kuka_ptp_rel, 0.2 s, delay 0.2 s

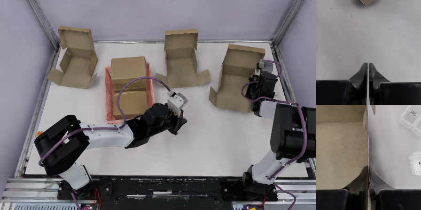R joints -10 96 42 22 2 1, 424 -379 64, 83 -18 -52, -20 -98 0, 2. L joints -57 92 43 26 -2 -12, 246 -70 115, 54 -75 -39, -75 -63 19, 2. Camera -175 11 956, 50 2 -87, 1 -100 -2

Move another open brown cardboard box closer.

R: PTP_REL {A1 0.38, A2 -4.50, A3 -4.79, A4 0.36, A5 -3.31, A6 -2.09}
R: GRIP(0.9)
L: GRIP(3.0)
